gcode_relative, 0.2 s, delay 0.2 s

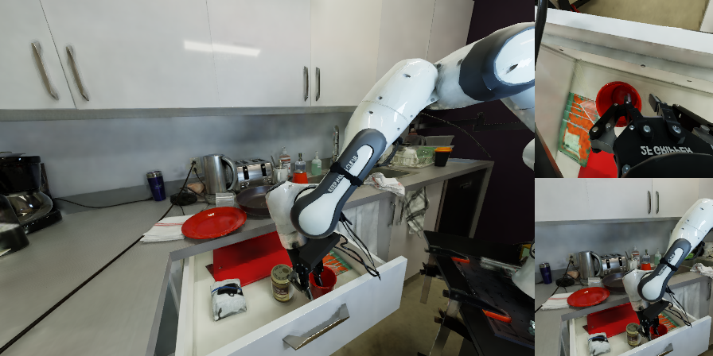R 529 206 -117, -33 -1 -95, 37 92 -14, 45. Camera 417 613 351, 51 -82 -25, -86 -51 -7

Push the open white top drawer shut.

G91 G1 X0.1 Y-0.2 Z36.0 A0.0 B0.0 C0.0 S45.2
